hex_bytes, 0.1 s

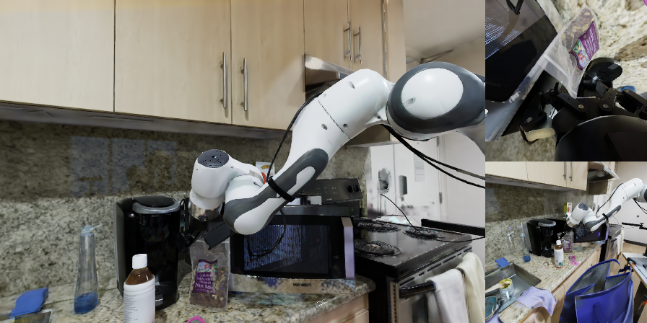R -140 222 770, -21 75 63, -70 33 -63, 88. Camera 395, 0 -4 100, 100 1 0

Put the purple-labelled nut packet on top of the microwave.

8298207D17A67EF8025DE
